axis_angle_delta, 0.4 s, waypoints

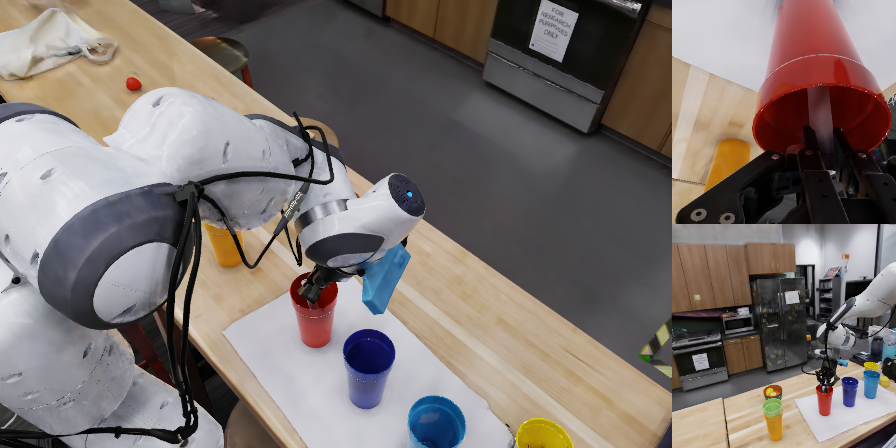R 383 48 155, -12 47 -88, -98 -22 2, 16. Camera -75 -370 972, 55 42 -72, 61 -79 0

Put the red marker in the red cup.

position: 0.3 -0.2 -2.0; rotation: -0.55 -0.83 0.00 1.5; gripper: 3.4
